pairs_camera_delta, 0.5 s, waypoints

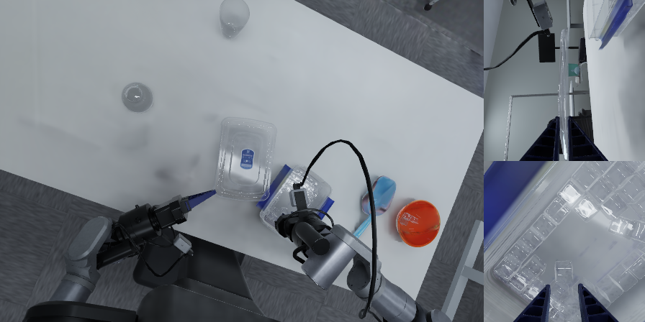R 140 161 844, -18 -17 97, 98 -13 16, 27. L -75 83 716, 93 -35 15, -17 -3 99, 10. Camera 852, 16 3 -99

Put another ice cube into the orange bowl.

R: position x=-4 y=-2 z=+24 rotation rx=-0.4 ry=-0.1 rz=-0.1 grip=-27 | L: position x=+0 y=+0 z=+0 grip=-10
